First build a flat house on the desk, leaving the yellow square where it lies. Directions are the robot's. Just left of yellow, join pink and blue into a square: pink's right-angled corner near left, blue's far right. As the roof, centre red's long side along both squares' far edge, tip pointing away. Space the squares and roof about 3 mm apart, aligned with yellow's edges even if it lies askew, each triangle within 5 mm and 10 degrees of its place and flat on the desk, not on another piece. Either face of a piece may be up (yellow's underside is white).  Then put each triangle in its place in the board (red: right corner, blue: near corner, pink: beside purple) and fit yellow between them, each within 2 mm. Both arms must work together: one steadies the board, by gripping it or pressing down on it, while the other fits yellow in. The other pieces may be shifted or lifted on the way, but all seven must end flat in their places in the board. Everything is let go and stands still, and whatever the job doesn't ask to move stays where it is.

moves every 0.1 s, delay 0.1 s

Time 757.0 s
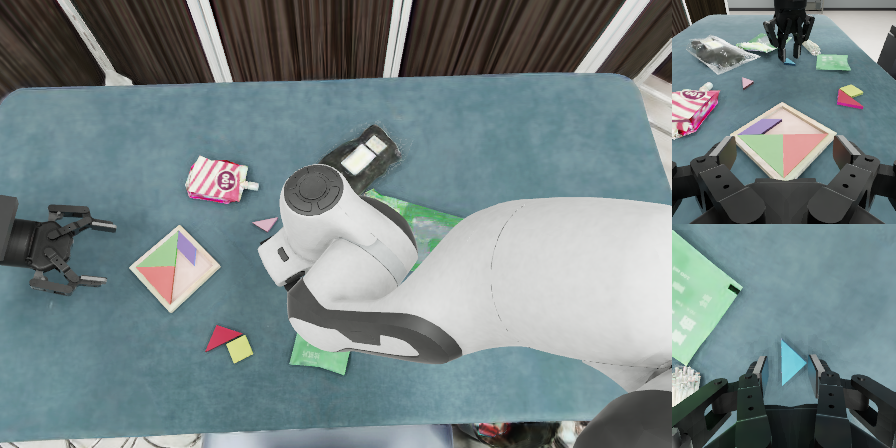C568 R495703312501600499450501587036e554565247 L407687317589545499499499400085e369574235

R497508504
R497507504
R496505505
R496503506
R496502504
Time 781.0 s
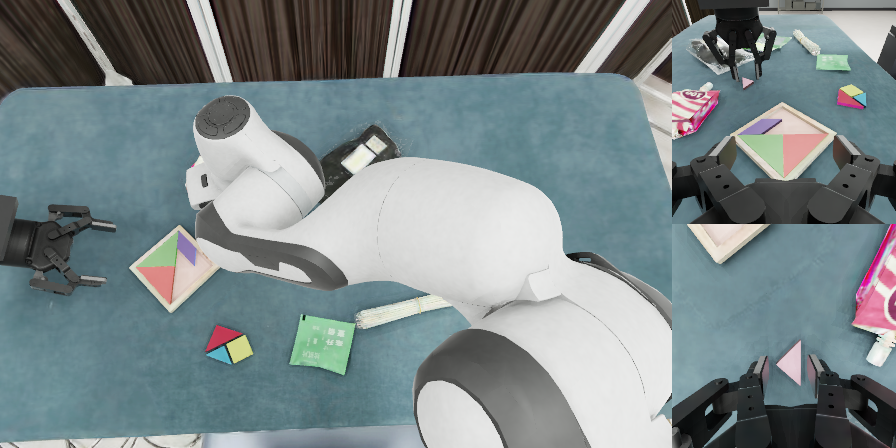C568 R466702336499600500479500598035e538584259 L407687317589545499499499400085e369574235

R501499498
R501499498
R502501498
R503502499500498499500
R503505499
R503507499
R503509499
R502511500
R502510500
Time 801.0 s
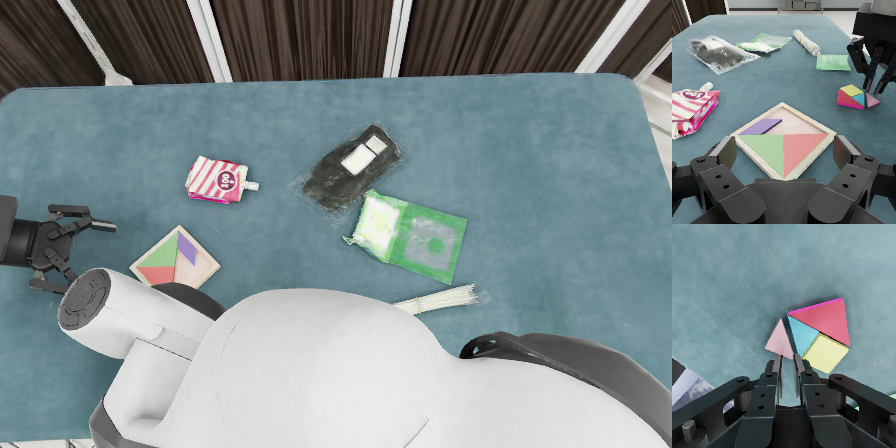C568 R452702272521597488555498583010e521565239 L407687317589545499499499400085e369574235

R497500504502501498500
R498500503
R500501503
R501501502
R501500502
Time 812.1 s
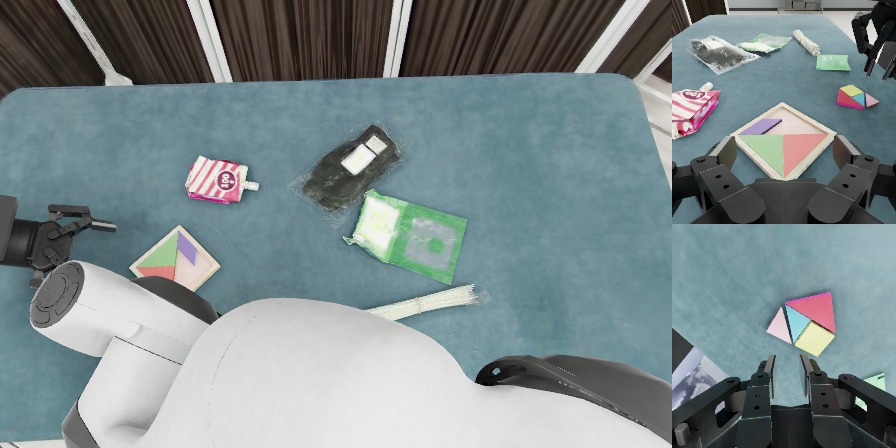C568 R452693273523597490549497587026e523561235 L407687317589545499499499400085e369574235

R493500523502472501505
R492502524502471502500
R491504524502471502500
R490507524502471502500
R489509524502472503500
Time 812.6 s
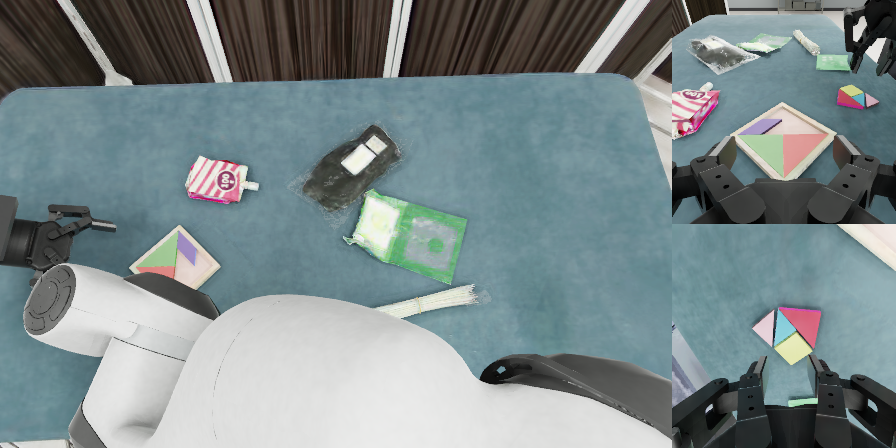C568 R452691279524597499517497599035e523561236 L407687317589545499499499400085e369574235

R488512523501472503500
R488514523501471503500
R488516523500471503500
R487517523500471503500
R487519521500473502500
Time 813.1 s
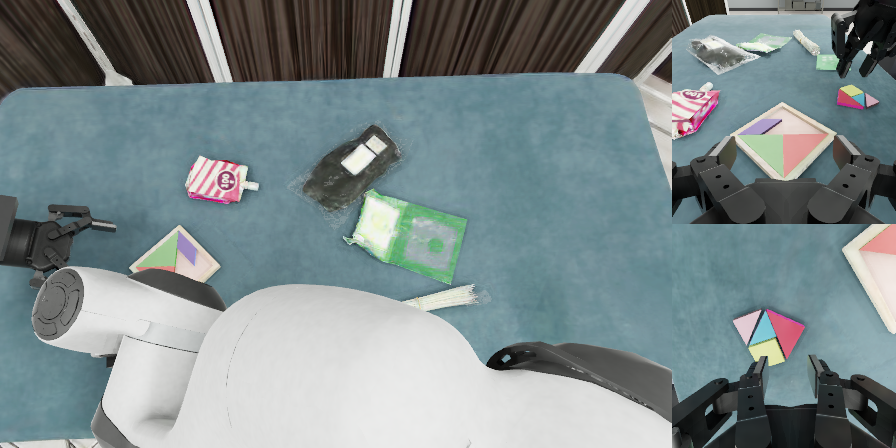C568 R451693286521597508482496598035e524562238 L407687317589545499499499400085e369574235

R487519520500477502500
R487518517500482502500
R487517514501487502500
R488517512501491502500
R488517511501493502500
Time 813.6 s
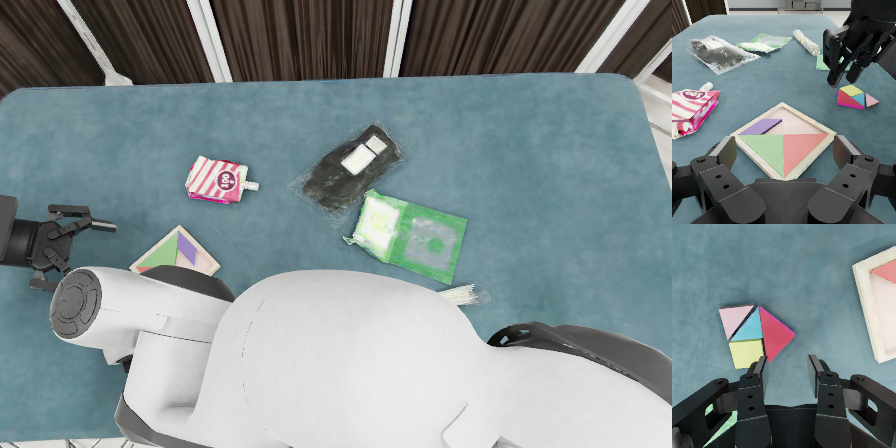C568 R451697289518598511460497592035e525564241 L407687317589545499499499400085e369574235

R489517510501494502500
R489517511501495502500
R490515511501496502500
R491512511501497502500
R491510511502498502500
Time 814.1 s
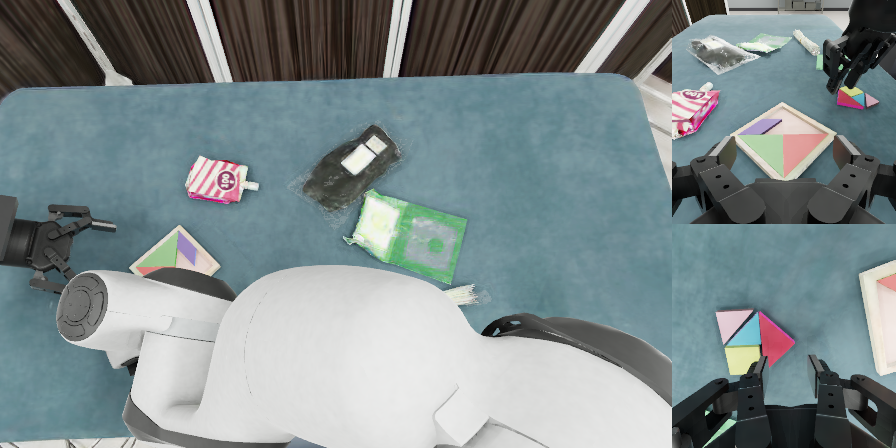C568 R450699289517598511456497590035e525566242 L407687317589545499499499400085e369574235

R491509511502498502500
R491508510502498501500
R492509510
R492508508
R494507506
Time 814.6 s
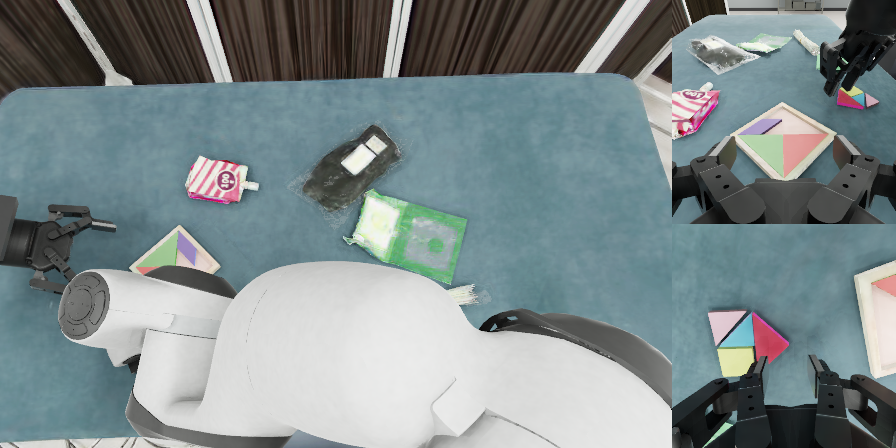C568 R449700291516598513454496589035e524567243 L407687317589545499499499400085e369574235

R496504503
R497501501
R499499499
R499497499
R500497499
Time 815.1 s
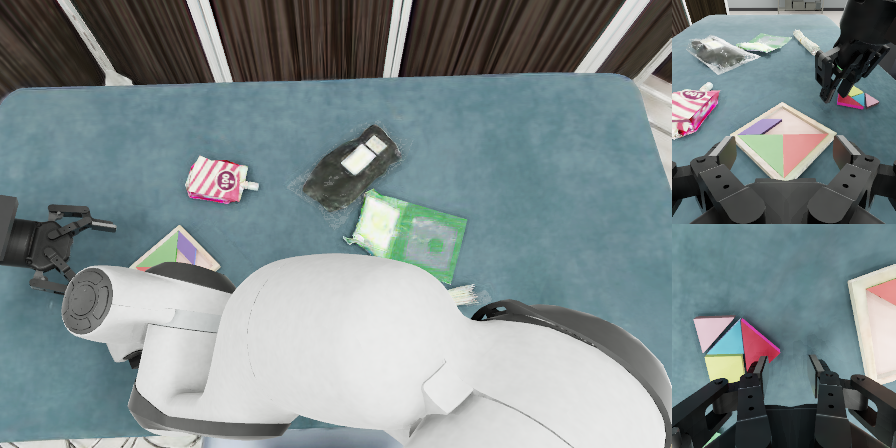C568 R448702292515598512454496589035e524570245 L407687317589545499499499400085e369574235

R501497499
R503498499
R503498499
R503498500
R503497499
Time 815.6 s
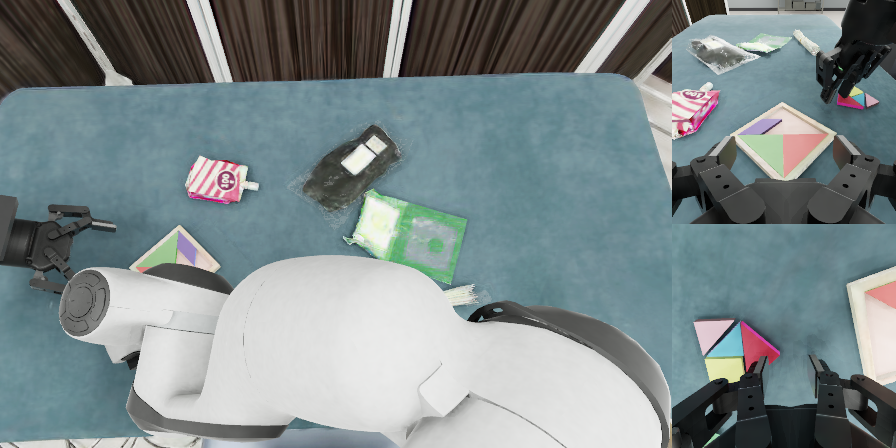C568 R447702292515598513454496589035e523570245 L407687317589545499499499400085e369574235

R503497499
R502498499
R503498498
R503499498
R503500497
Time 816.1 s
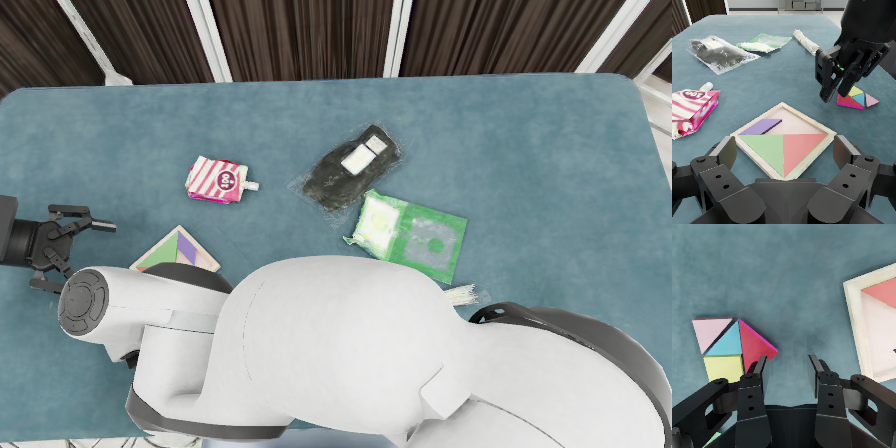C568 R447702293515598513454495589035e523569245 L407687317589545499499499400085e369574235

R503500498
R502500498
hold
hold
hold
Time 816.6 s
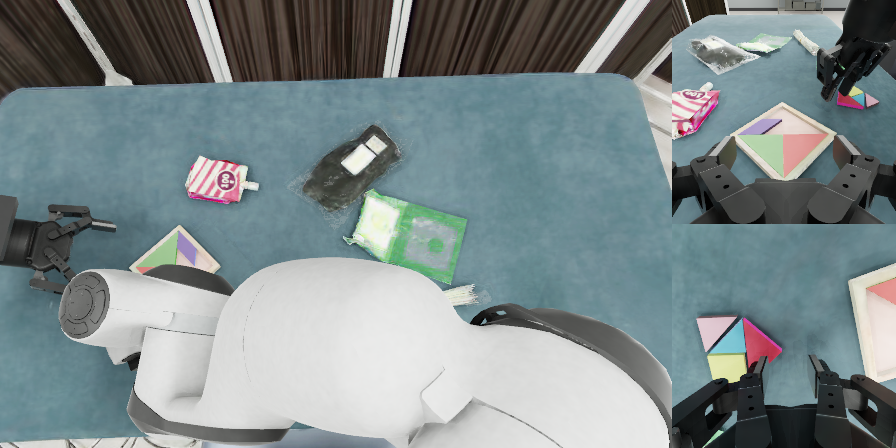C568 R448702292516598513454495589035e524569244 L407687317589545499499499400085e369574235

hold
R501501500
R502502500
R503504500
R502506500
R501507500
R499507500
R498507500
R497506500
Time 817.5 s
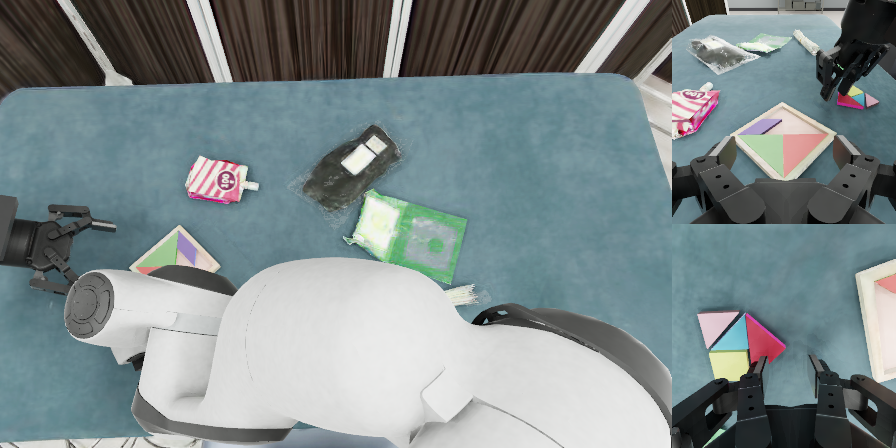C568 R450703292517598513455496589035e524569244 L407687317589545499499499400085e369574235

R496505501
R495505501
R495505501
R495505501
R495505501
R496505501
R497504501
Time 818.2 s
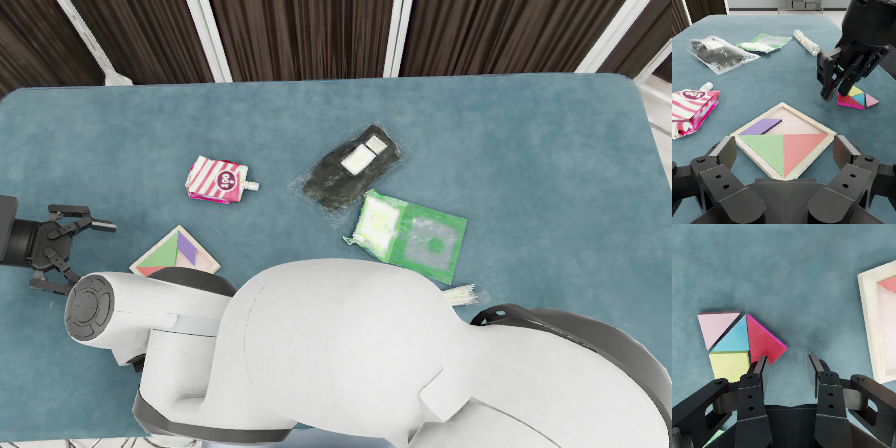C568 R449703292517598513454496589035e523569244 L407687317589545499499499400085e369574235

R497503502
R498502502
R498502502
R498502501
R498502501
R498502501
R499501501
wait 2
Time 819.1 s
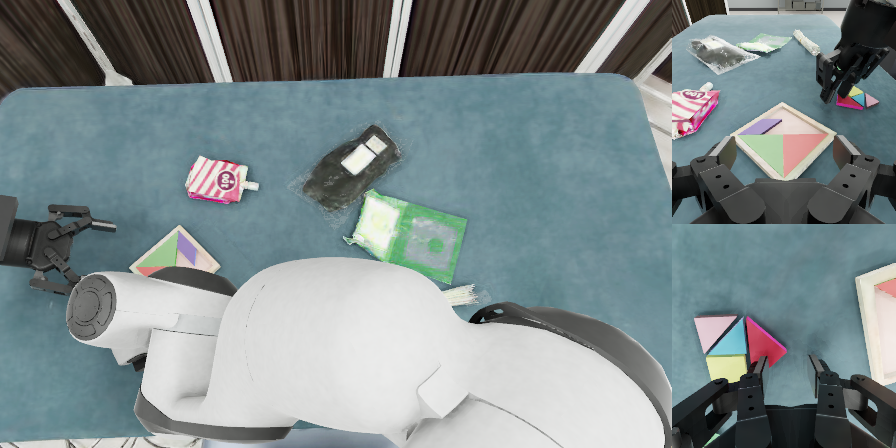C568 R449704292516598513454495589035e523569245 L407687317589545499499499400085e369574235

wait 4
R500501500500501500464
R500501500500501500464
R500502500500501500467
R501502499499500500477
R501502499499500500486
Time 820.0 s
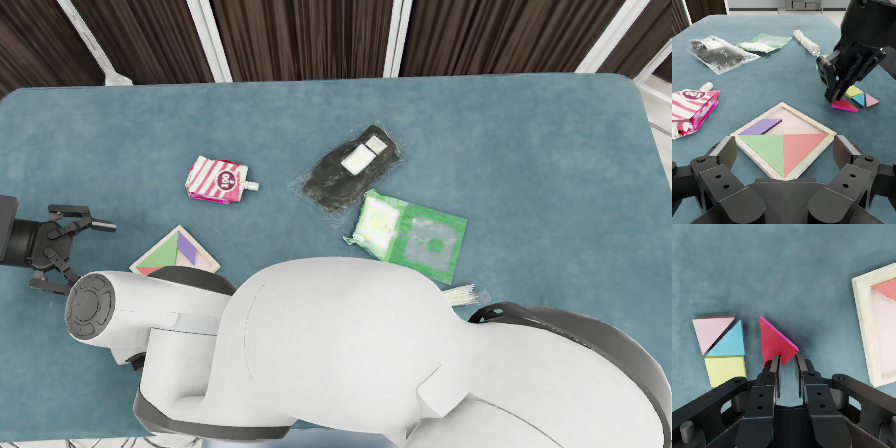C568 R448704292516598514455495589009e523570245 L407687317589545499499499400085e369574235

R501502499
R501502499
R501502499
R501502499
R501502499
R501502499
R501502499
R501502499
R501501499
R501499499
R501498499
R501496499
R501490499
R501485499
R502485499
R502486498
R503486497
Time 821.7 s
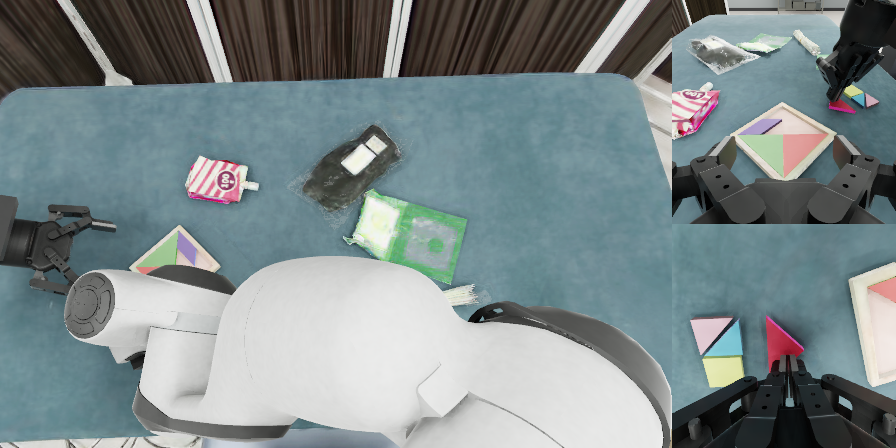C568 R448703293515598514455495589001e523570245 L407687317589545499499499400085e369574235

R503487497
R503487497
R503487497
R503487497
R505489497
R506491497
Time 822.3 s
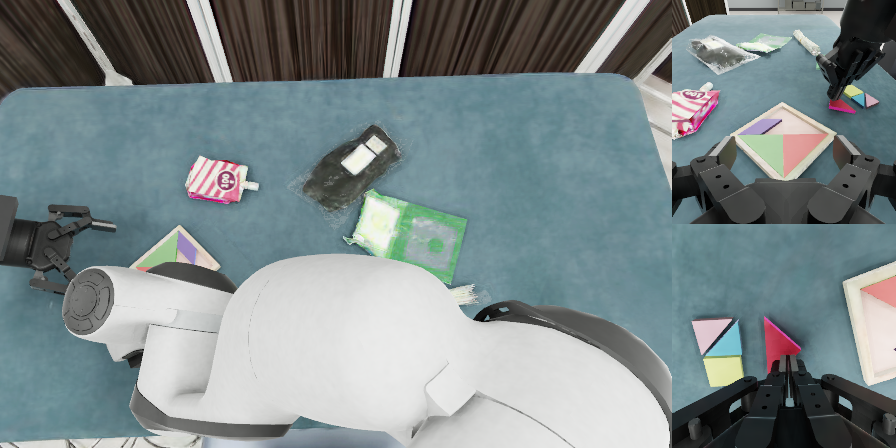C568 R447702293514598513455495589001e524569245 L407687317589545499499499400085e369574235

R506495496
R506498496
R504501497
R502502498
hold
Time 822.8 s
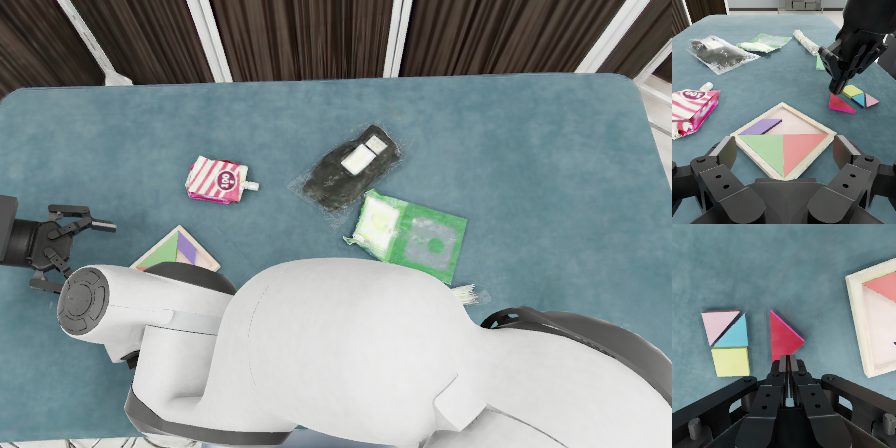C568 R449700292515598513454496589001e525567243 L407687317589545499499499400085e369574235

hold
hold
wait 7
L502510500500500500460
L505519500500500500460
L508532501500500500460
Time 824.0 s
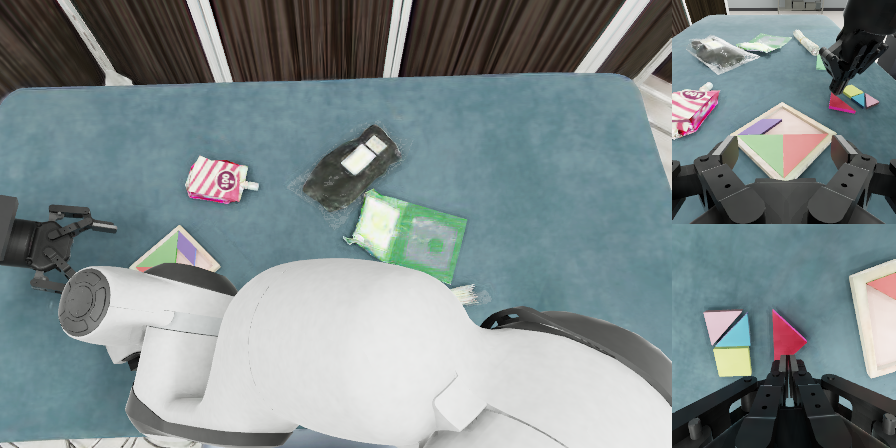C568 R449700292516598513454496589001e525567243 L407688317589545499499499400077e369574235

L510543501501500501460
L510543502501500501468
L508539503502501501478
L504527503503501501488
L499517504503501501500
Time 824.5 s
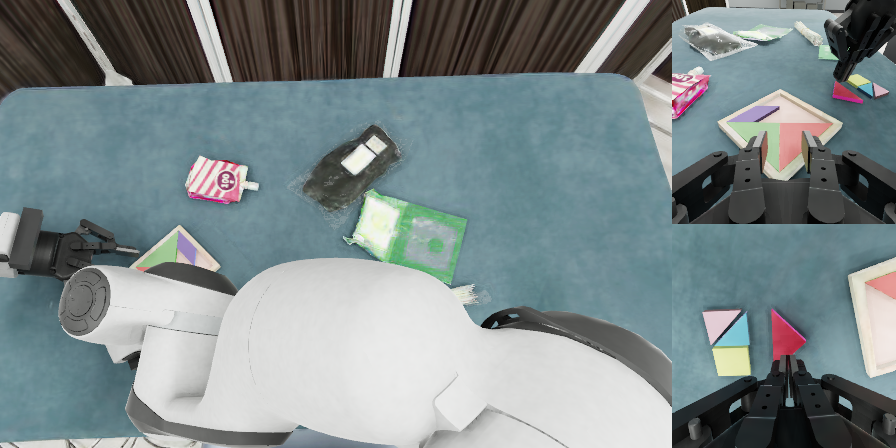C568 R449700292516598513455496589001e525567243 L411698316590544499500497400031e366580238

R497496499498500504540 L496510505503501502500
R495491498494500507540 L495507505503501502500
R492493497490500511540 L496507504503501502500
R490495497488499515531 L497507504503501502500
R493503498490498513522 L498507503502501502500
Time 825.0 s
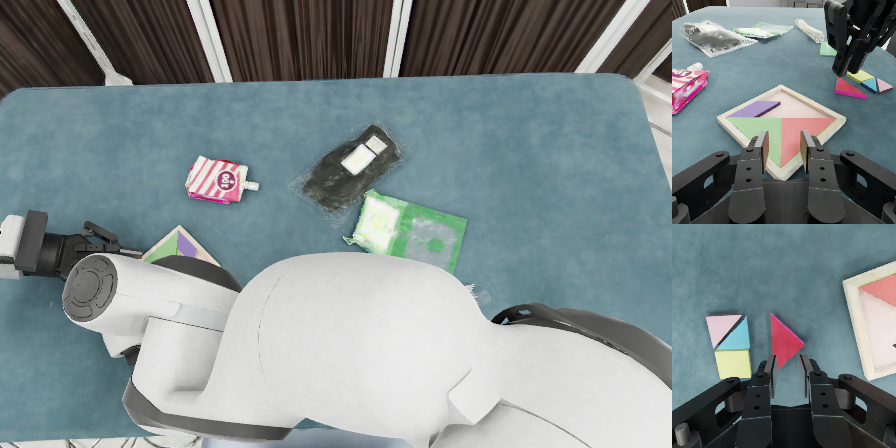C568 R447698292511599508456498590026e526567244 L411700317590544499500498400030e365582239

R495511496493498509513 L499507502
R496517492495498506505 L500505501
R494517489496498505500 L500504501
R494513490497498504500
R495508493498498503500 L499502500
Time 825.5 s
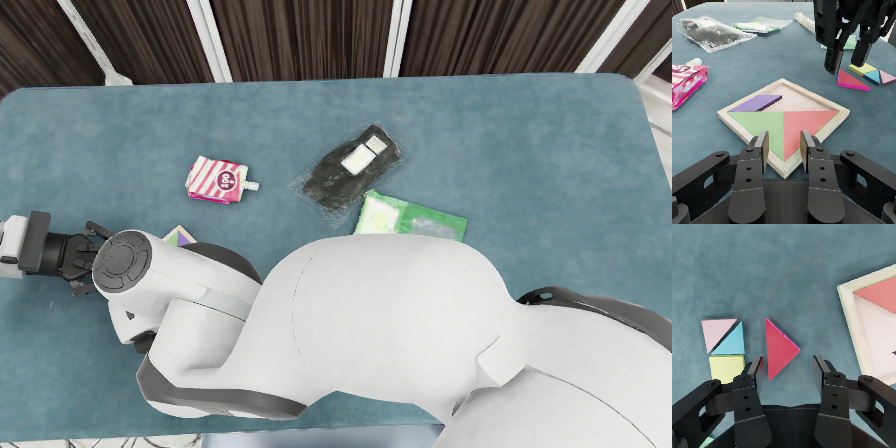C568 R447701292503600501456500590044e530569247 L410702317589546499499499400030e366583240

R496504495498498503500 L499503500
R496502497499498503500 L500503500
R496501497499499503500 L500504500
R497501497499499503500 L500505500
R498502496 L500507500
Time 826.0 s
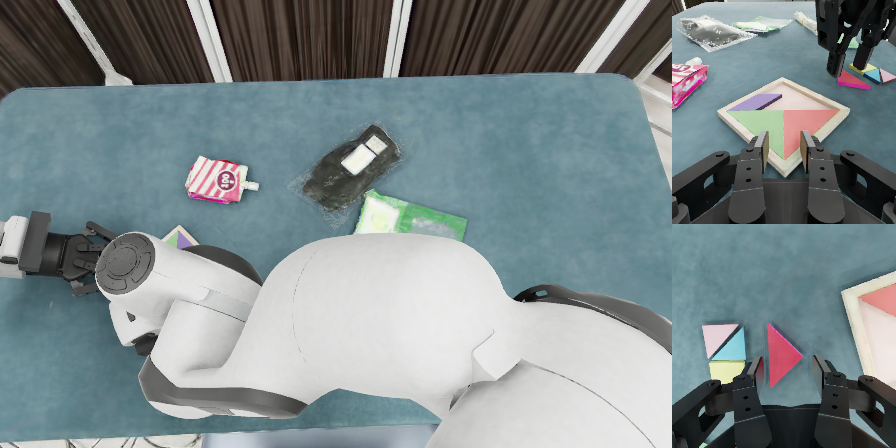C568 R446702292502600501455500589044e530570248 L410703317589546499499500400030e365583240

R499502496 L500508500
R500501496 L500509500
R501500497 L500509500
L500509500
L500509500
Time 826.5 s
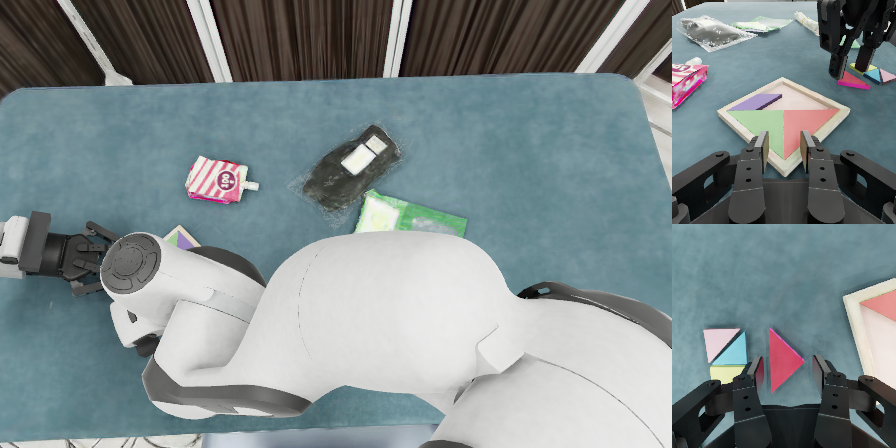C568 R445702291500600500455500589044e531571249 L410703317589546499499500400030e365583240

L500509500
L500509500
L500509500
L500509500
L500509500
L500509500
L500509500
L500509500
L500509500
L500509500
R501500501 L500509500
R501502501 L500509500
R501504501 L500509500
R501507501 L500509500
R501509501 L500509500
R500510502 L500509500
R499510502 L500509500
R498509502 L500509500
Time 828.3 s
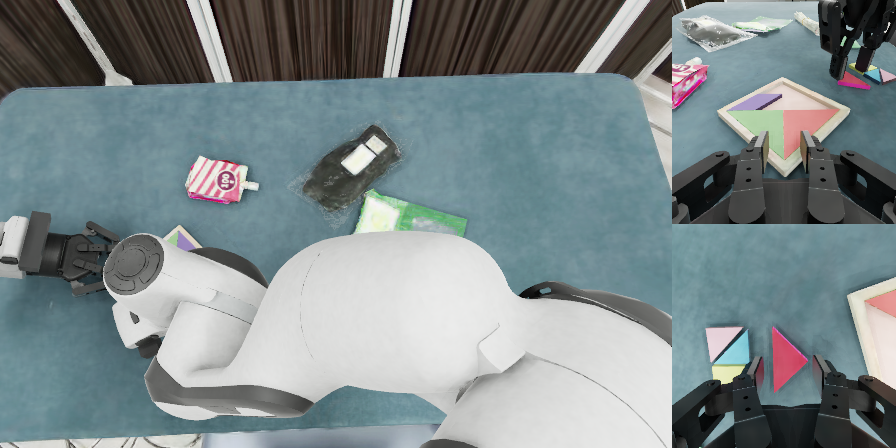C568 R446703291500600499455501589044e531571249 L410703317589546499499500400030e365583240

R497508502 L500509500
R497508502 L500509500
R496507502 L500509500
R497507502 L500509500
R496506502 L500509500
R497503503 L500509500
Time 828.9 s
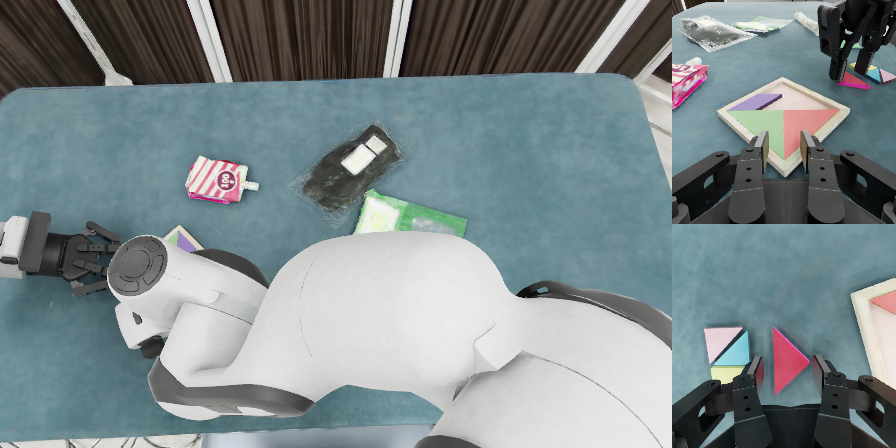C568 R446705290500600499455501589044e531571249 L410703317589546499499500400030e365583240

R497501504 L500509500
R497499504 L500509500
R498499504 L500509500
R499499502 L500509500
L500509500
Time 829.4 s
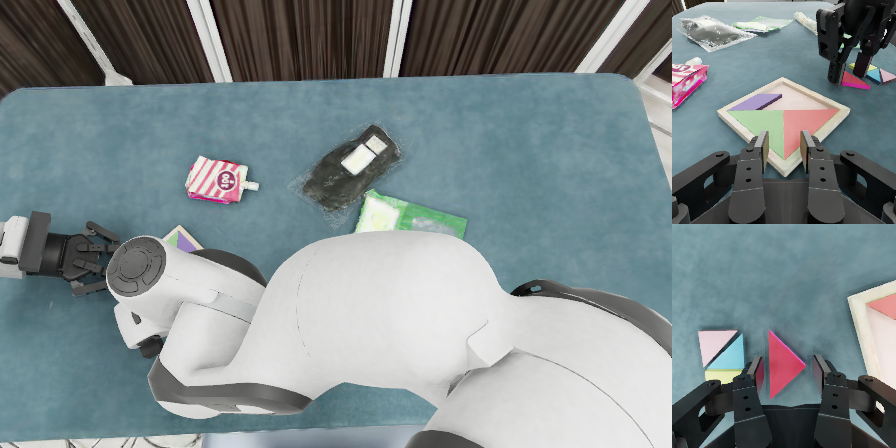C568 R445705291499600500454500589044e530572250 L410703317589546499499500400030e365583240

L500509500
R501500499 L500509500
L500509500
L500509500
R502500499 L500509500
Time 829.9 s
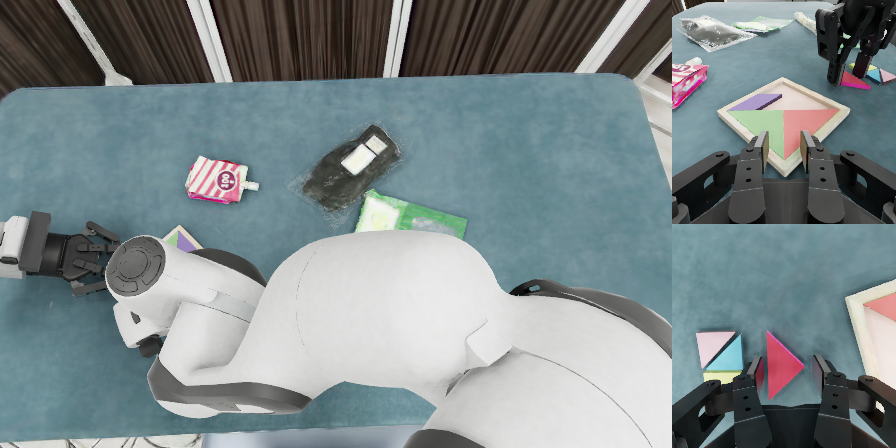C568 R445705291499600500455500589044e530572250 L410703317589546499499500400030e365583240

R502500499 L500509500
R502500499 L500509500
R502500499 L500509500
R502500499500499499460 L500509500
R502500499500499499460 L500509500
R501500499500499499460 L500509500
R500500500500499499468 L500509500
R501500500500499500469 L500509500
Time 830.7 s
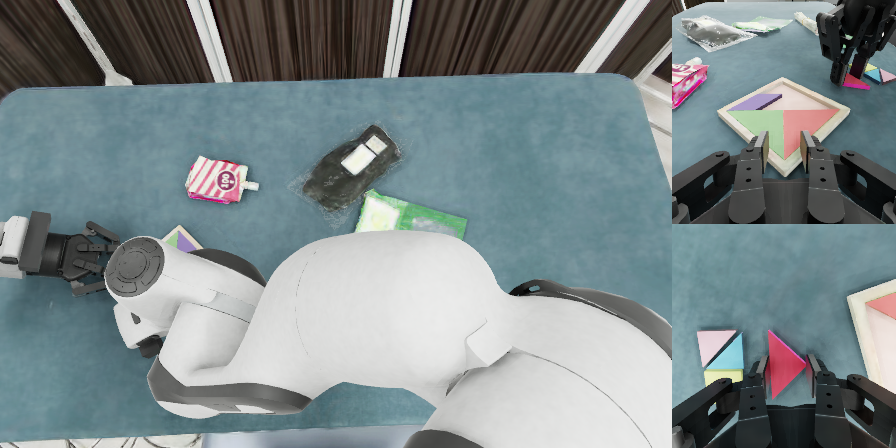C568 R446705291500600500454500589031e530572250 L410703317589546499499500400030e365583240

R500500500500499500469 L500509500
L500509500
L500509500
L500509500
L500509500
L500509500
L500509500
L500509500
L500509500
L500509500
R500492500 L500509500
R500485500 L500509500
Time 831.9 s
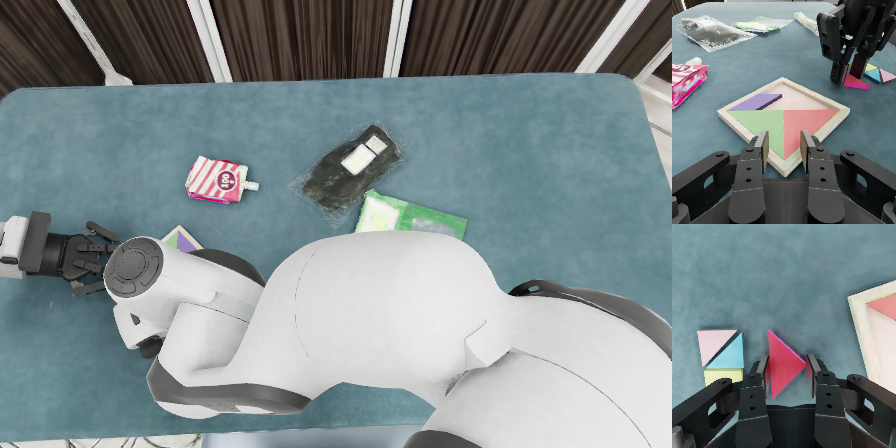C568 R446705291500600500453500588031e530572250 L410703317589546499499500400030e365583240

R500482501500504500490 L500509500
R500479502499507500490 L500509500
R500479505499514500490 L500509500
R499480506498520500490 L500509500
R498482507498525500490 L500509500
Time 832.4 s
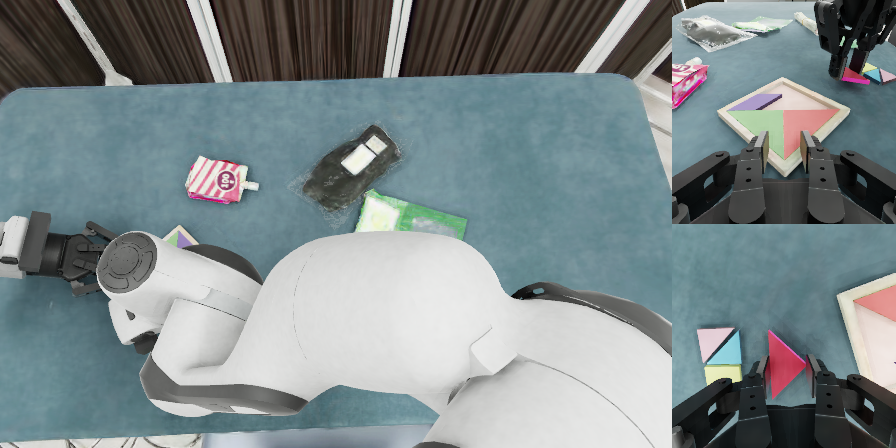C568 R445702293501600501457499590031e530571249 L410703317589546499499500400030e365583240

R497484508497529500490 L500509500
R496486508498531500490 L500509500
R495488509498532500490 L500509500
R495489510498532500490 L500509500
R495490510498532500490 L500509500
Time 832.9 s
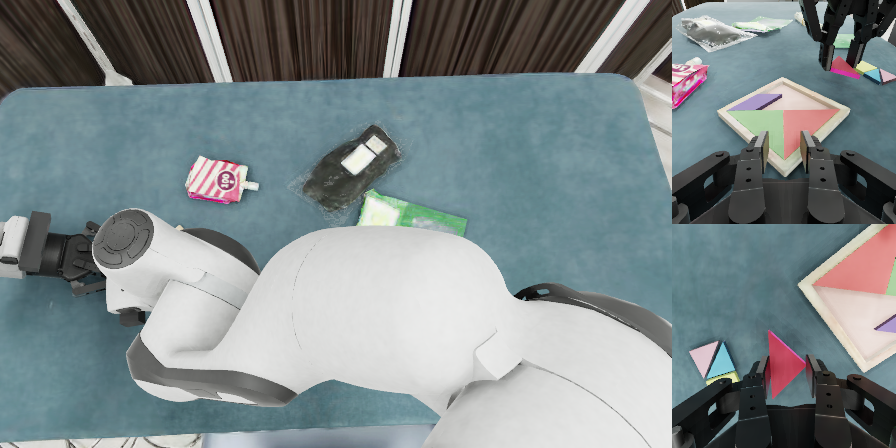C568 R444699297500600499488501599031e529570248 L410703317589546499499500400030e365583240

R494491510498532500490 L500509500
R494491511498532500490 L500509500
R493492510498532500490 L500509500
R493493511498532500490 L500509500
R493494511498532501490 L500509500
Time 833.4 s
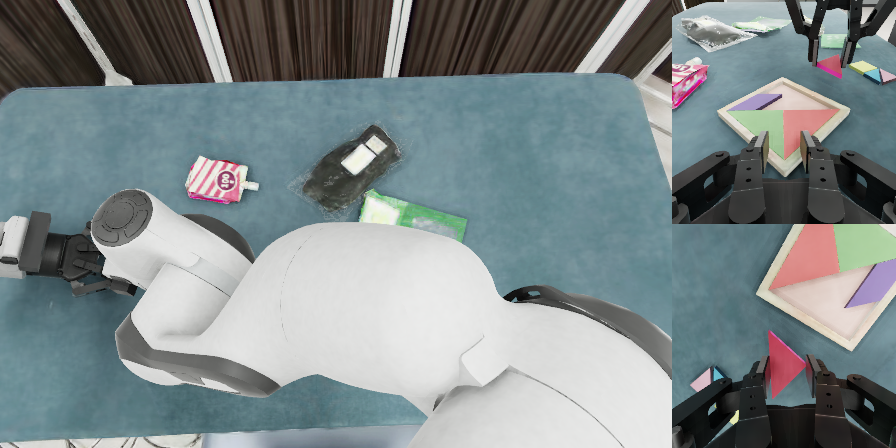C568 R443697301500600498523502597031e527571248 L410703317589546499499500400030e365583240

R492495511497532501490 L500509500
R492496511497532501490 L500509500
R491497511497532501490 L500509500
R490498512498532502490 L500509500
R490499512498532502490 L500509500
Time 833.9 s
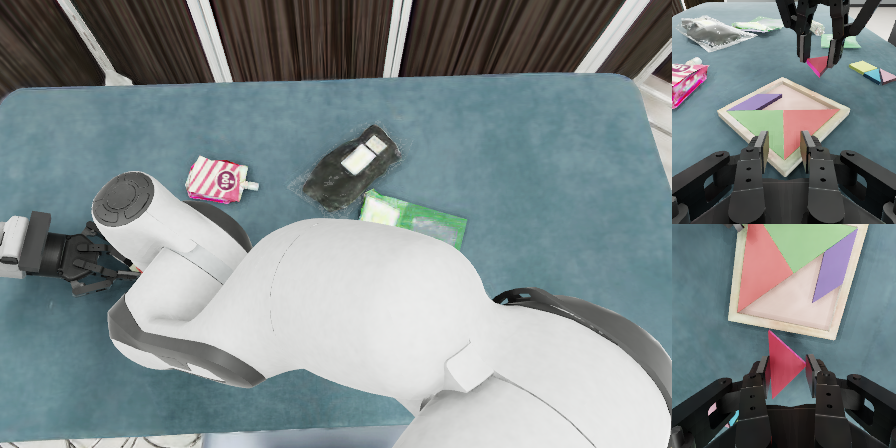C568 R443696305498600497556504583031e525572247 L410703317589546499499500400030e365583240

R490500512498532502490 L500509500
R489500513498532503490 L500509500
R489501513498532503490 L500509500
R488501514498533503490 L500509500
R488502514499533504490 L500509500
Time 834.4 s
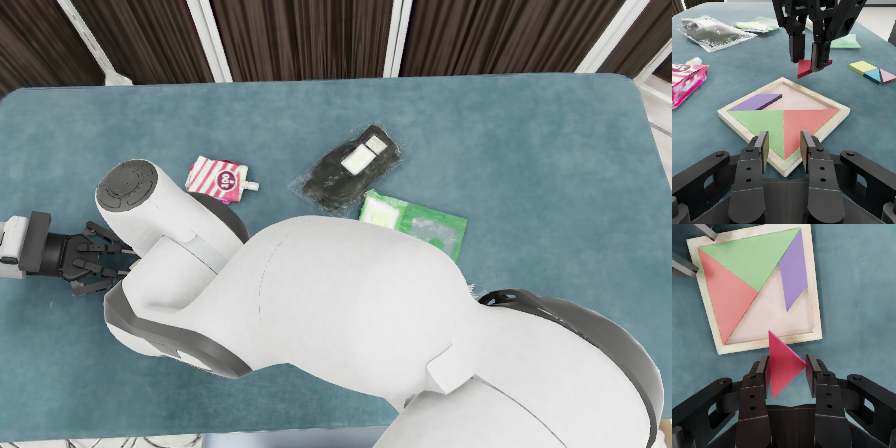C568 R442697309497600497581504559031e523573247 L410703317589546499499500400030e365583240

R487502515499533504490 L500509500
R486503515500532504490 L500509500
R486503516500532505490 L500509500
R486504515500530505490 L500509500
R487505514500527505490 L500509500
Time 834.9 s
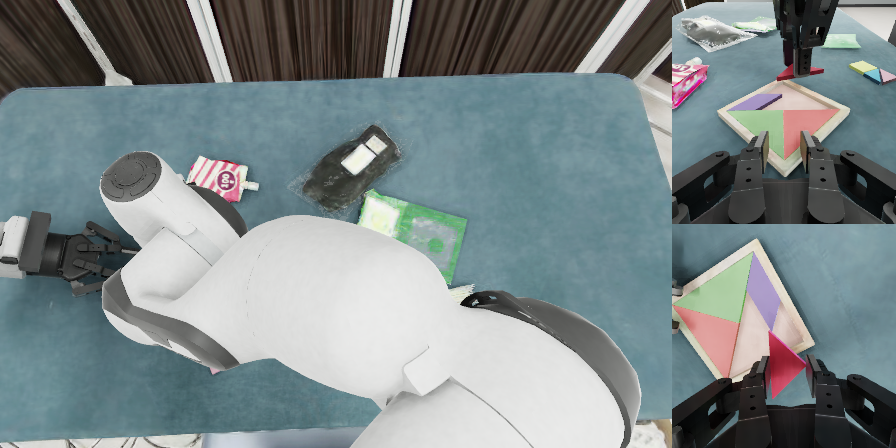C568 R441698313496600497596505527031e520575248 L410703317589546499499500400030e365583240

R488504513500522505490 L500509500
R488505511501518504490 L500509500
R489506509501515504490 L500509500
R489507508501513504490 L500509500
R490505507501510504490 L500509500
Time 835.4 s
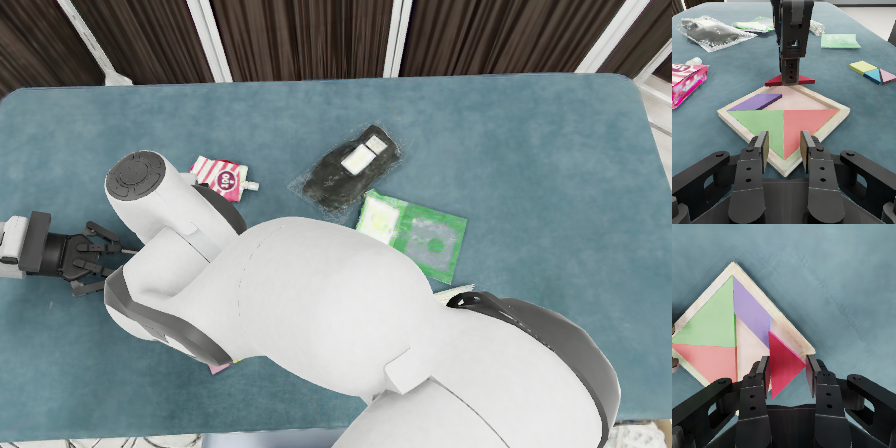C568 R440701315495600499600505507031e518577248 L410703317589546499499500400030e365583240

R490502507500508504490 L500509500
R491499507500506504490 L500509500
R491497507500506504490 L500509500
R492497506501505504490 L500509500
R492497505500505504490 L500509500
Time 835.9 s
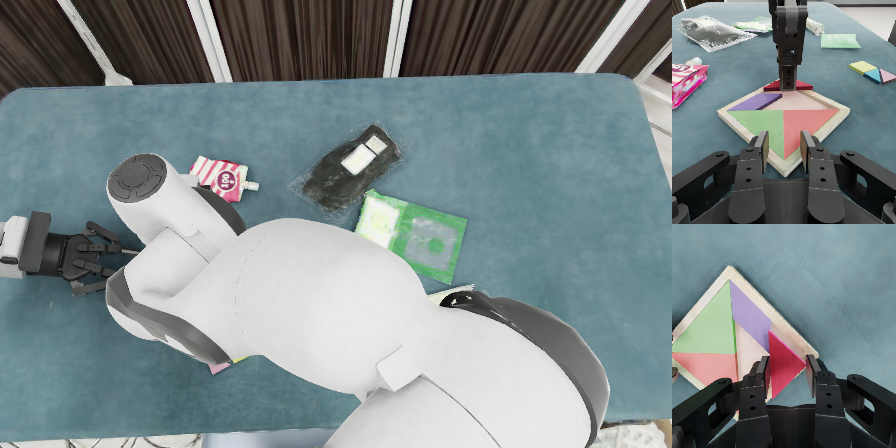C568 R439702316494600499600506504031e517578248 L410703317589546499499500400030e365583240

R493498504501504503490 L500509500
R495499503500503502490 L500509500
R497500501 L500509500
L500509500
L500509500
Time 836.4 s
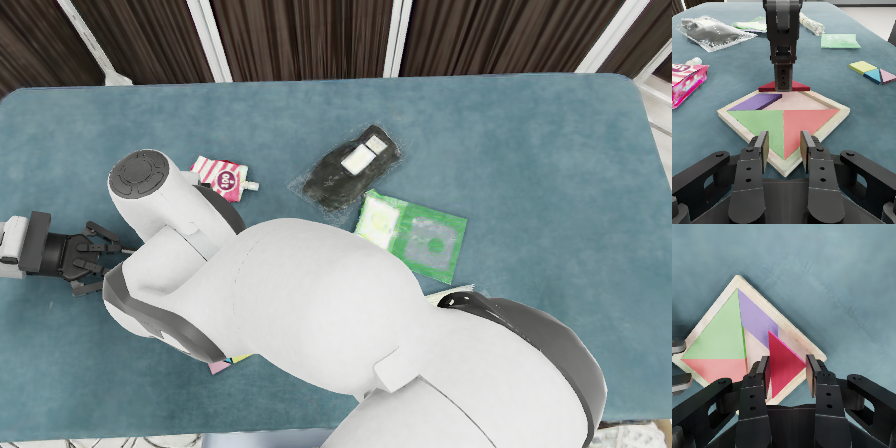C568 R437701317491600499600509499031e517578248 L410703317589546499499500400030e365583240

L500509500
L500509500
L500509500
L500509500
R502500501 L500509500
R504501502501499500490 L500509500
R504502502 L500509500
R504504501 L500509500
R503505500 L500509500
R503505499 L500509500
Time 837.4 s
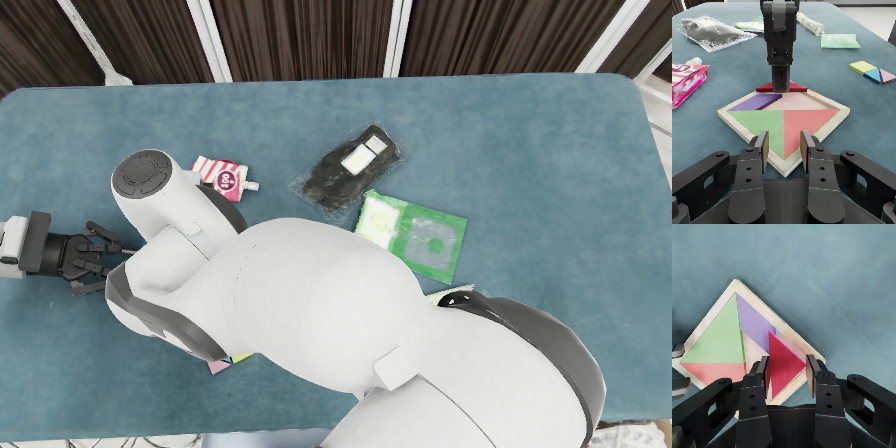C568 R437702318491600500600509499031e517579248 L410703317589546499499500400030e365583240

R503504499 L500509500
R502502499 L500509500
R502501499 L500509500
R502500499 L500509500
R502500499 L500509500
R502500499 L500509500
R502500499 L500509500
R502500499 L500509500
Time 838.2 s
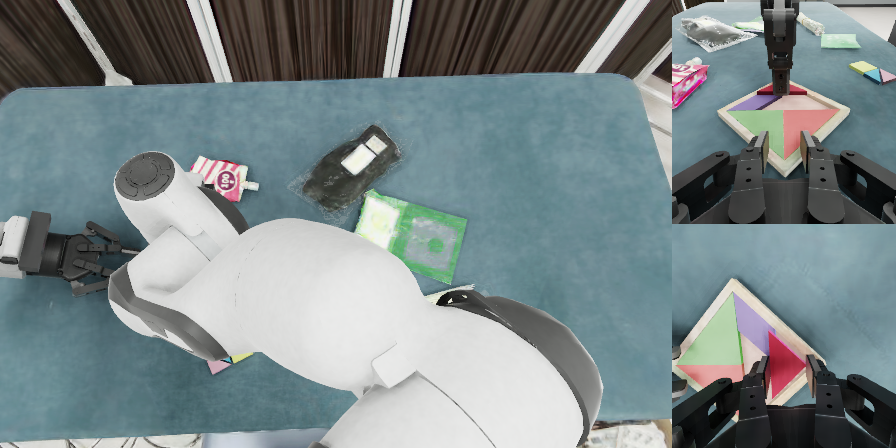C568 R438703318491600500600509499031e517579249 L410703317589546499499500400030e365583240

R502500499 L500509500
R502500499 L500509500
R502500500 L500509500
R502500500 L500509500
R502500500 L500509500
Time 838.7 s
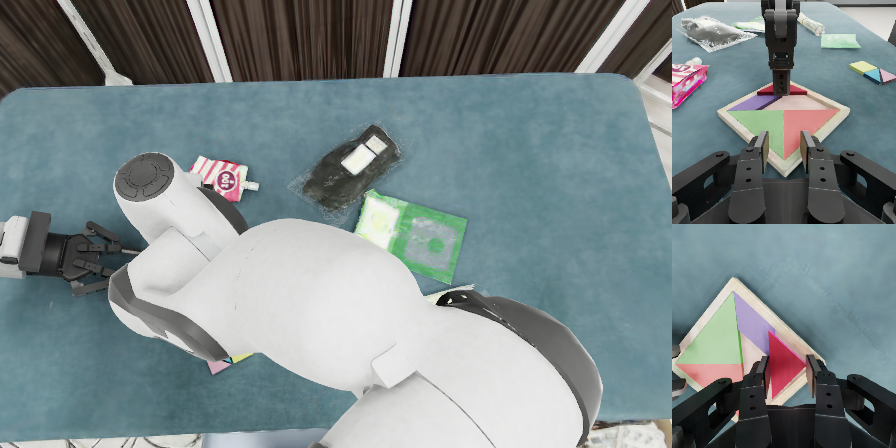C568 R438703318491600500600509500031e517579249 L410703317589546499499500400030e365583240

R504500500 L500509500
R505500500 L500509500
R507500500 L500509500
R509500500 L500509500
R509500500 L500509500
R509500500 L500509500
R507501500499500498490 L500509500
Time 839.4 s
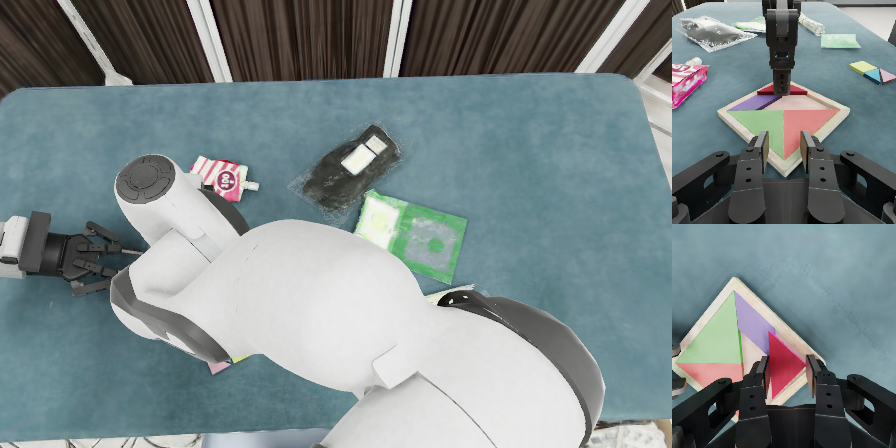C568 R438703318490600501600510501031e517579249 L410703317589546499499500400030e365583240

R505502500499500496490 L500509500
R504502499499500494490 L500509500
R504502499499500492490 L500509500
R504502500499501491490 L500509500
R504502500499502490490 L500509500
R504502500499503492490 L500509500
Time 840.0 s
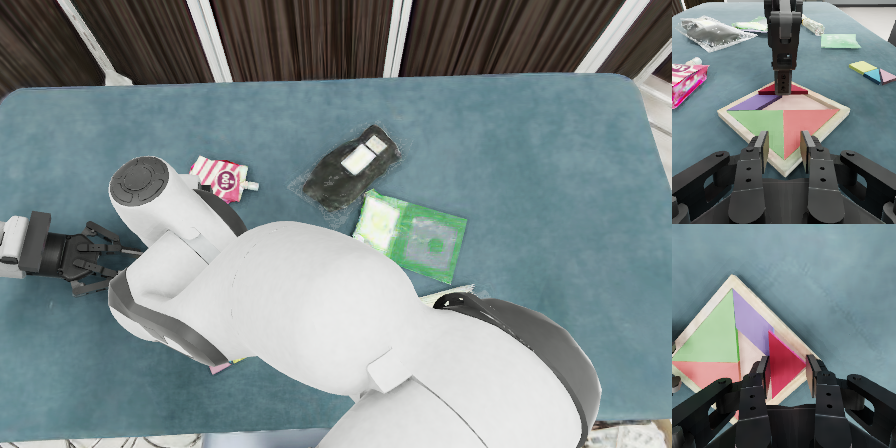C568 R438703317494600501600506503031e516579248 L410703317589546499499500400030e365583240

R503502500498503494490 L500509500
R502502501498503495490 L500509500
R502502501498503495490 L500509500
R502502501498503495490 L500509500
R502502500498503496490 L500509500
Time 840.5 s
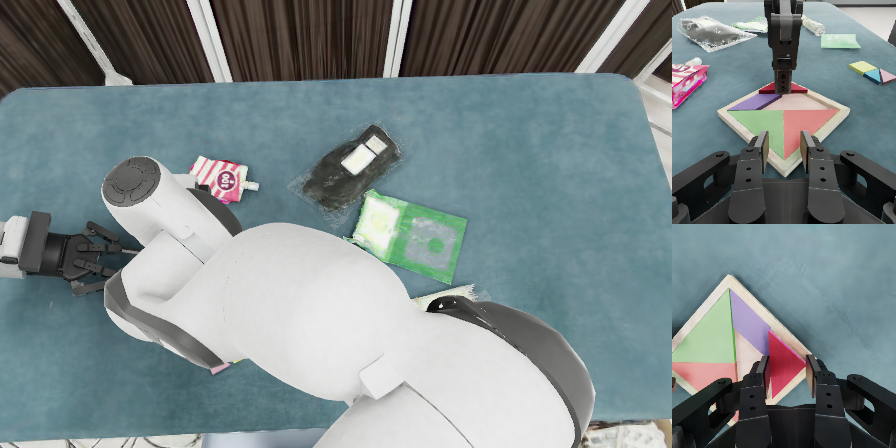C568 R439703318496600502600504503031e515579248 L410703317589546499499500400030e365583240

R501502500498503496490 L499509500
R501502500498502496490 L499509500
R500502500499501497490 L499509500
R500502500 L499509500
R500502500 L499509500
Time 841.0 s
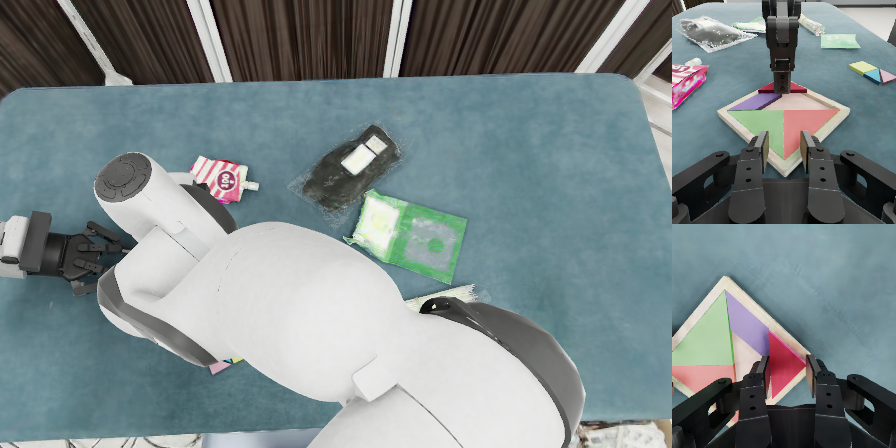C568 R439703318500600500600500501031e514580248 L410703317589545499499500400030e365583240

R500502500 L499509500
R500502500 L499509500
R500502500 L499509500
R500502500 L499509500
R500496500 L499509500
R500490499 L499509500
R500490499 L499509500
R500490499 L499509500
R500490499 L499509500
R500490499 L499509500
R499490499500500503490 L499509500
R498491499500500506490 L499509500
R497492499500501509490 L499509500
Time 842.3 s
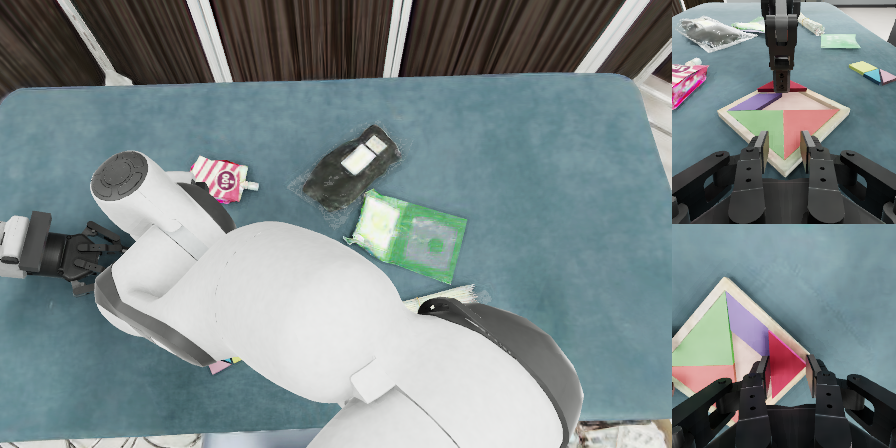C568 R439702318501600500600499501031e514580248 L410703317589545499499500400030e365583240

R496495497499501511490 L499509500
R497500496499500510490 L499509500
R497503494499500508490 L499509500
R496503494499499507490 L499509500
R495502494499499506490 L499509500
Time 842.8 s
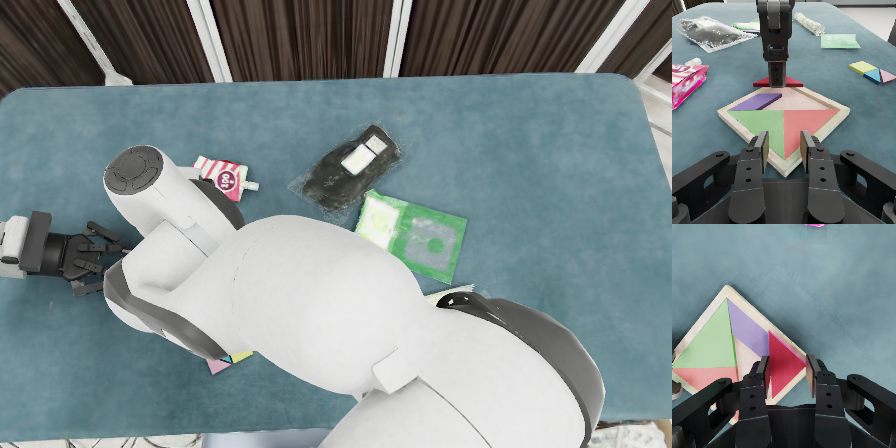C568 R440701319496600500600504499031e517579248 L410703317589545499499500400030e365583240

R494500494499498506490 L499509500
R494499495499498506490 L499509500
R494499495500498506490 L499509500
R495500496500499505490 L499509500
R497500496500499504490 L499509500
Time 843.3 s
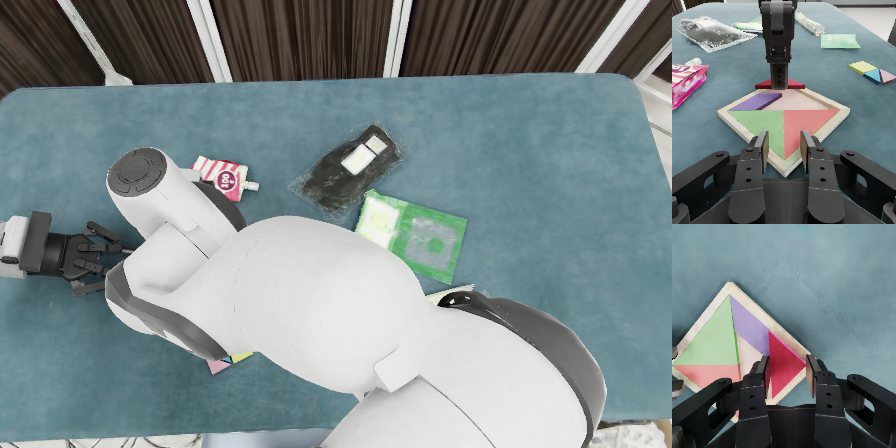C568 R439701318494600500600506499031e517579248 L410703317589545499499500400030e365583240

R499499497 L499509500
R499499498 L499509500
R500498499 L499509500
L499509500
L499509500
